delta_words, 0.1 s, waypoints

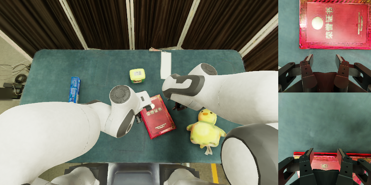R 189 804 261, -23 97 -9, 38 0 -93, 50. L -6 779 199, 17 98 6, 38 -1 -93, 50. Camera 851, 0 93 38, 100 0 0

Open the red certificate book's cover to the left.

R left 1 up 1 near 1 tipaway 0 open 1 L down 12 near 17 tipaway 1 tipright 1 close 1
